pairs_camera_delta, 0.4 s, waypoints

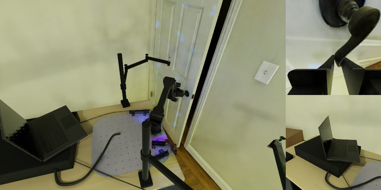R 354 -41 1406, 57 -18 80, -11 95 29, 10. Camera 771, 0 -78 -63

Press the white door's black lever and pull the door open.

position x=-19 y=-11 z=-15 rotation rx=+12.6 ry=-1.4 rz=+5.1 grip=-10
